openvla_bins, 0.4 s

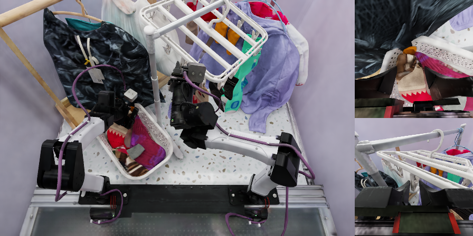R 18 -161 673, 8 -97 22, 98 12 14, 26. L -238 -8 1023, 27 -18 94, 86 49 -15, 81. Camera 957, 1 -49 -87

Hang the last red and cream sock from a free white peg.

128 129 128 127 128 128 46 126 126 121 124 130 120 239
